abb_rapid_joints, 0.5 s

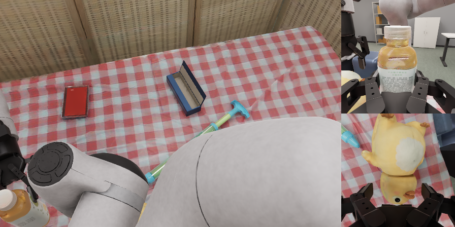R joints 17 11 36 -133 -11 142 124, 313 164 129, 1 0 -100, -95 32 -1, 85. L joints 65 79 -71 -89 22 43 83, 360 325 179, -96 -26 -14, -26 96 0, 52. Camera 117 31 867, 50 -11 -86, -22 -98 0
T_ROB_R: MoveAbsJ [17.1,11.1,35.6,-133.3,-10.8,141.8,124.1], vmax, fine, tool0;
T_ROB_R: g_MoveTo 84.7;
T_ROB_L: MoveAbsJ [65.4,78.5,-70.7,-88.9,22.1,43.4,83.2], vmax, fine, tool0;
T_ROB_L: g_MoveTo 52.3;

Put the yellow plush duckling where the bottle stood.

T_ROB_R: MoveAbsJ [20.7,18.9,31.0,-133.7,-18.9,148.5,130.0], vmax, fine, tool0;
T_ROB_R: g_MoveTo 85.0;
T_ROB_L: MoveAbsJ [65.4,78.5,-70.7,-89.0,22.2,43.4,83.2], vmax, fine, tool0;
T_ROB_L: g_MoveTo 13.1;
